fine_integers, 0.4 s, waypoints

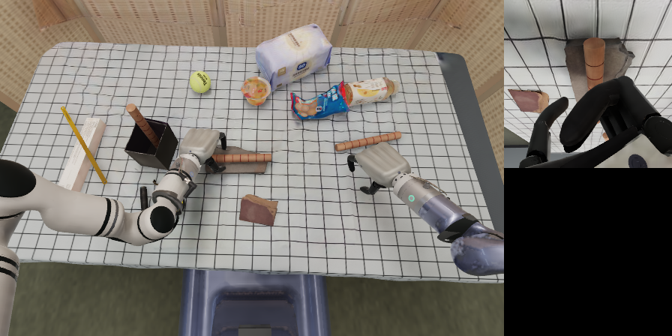R 369 -261 86, -10 25 -96, 93 36 0, 45, tips -9 87 125, -20 125 145, -22 77 84, -37 81 73, -51 82 59. L 436 93 65, -1 -53 -85, 100 -3 1, 52, tips -2 83 132, 15 130 149, 16 79 82, 31 83 70, 47 86 60. Camera 142 7 739, 36 1 -93, 1 -100 -1
36897,-26148,8596,-16373,-24001,-2260,4466,-855,8672,12542,-2020,12540,14530,-2162,7690,8449,-3724,8149,7310,-5101,8173,5881,43562,9256,6521,19398,18719,-5497,5246,-191,8334,13169,1544,13019,14867,1596,7930,8171,3141,8345,7027,4712,8643,5977

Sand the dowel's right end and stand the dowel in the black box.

36897,-26141,8598,-16348,-24023,-2257,4990,-848,8706,12503,-2024,12464,14516,-2162,7690,8449,-3724,8149,7310,-5100,8173,5879,44484,8140,6440,18549,19240,-5567,4945,-190,8329,13174,1543,13027,14868,1596,7931,8171,3140,8345,7025,4711,8643,5977
